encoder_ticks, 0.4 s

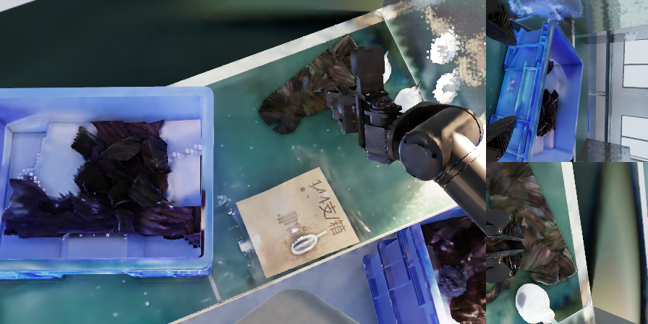R joints -13 -43 18 -95 -70 40 -36, 542 -368 23, 66 -12 -74, -18 -98 0, 12. L joints 74 6 7 -148 9 -4 -5, 259 232 190, 95 -12 -29, -12 -99 3, 92. Camera 134 2 1101, 30 -12 -95, -38 -93 0
1901,1557,2257,964,1256,2498,1644,12,2892,2116,2126,367,2154,2007,1993,92

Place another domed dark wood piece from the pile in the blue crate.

1952,1548,2238,921,1235,2490,1611,12,2892,2116,2126,367,2154,2007,1993,92
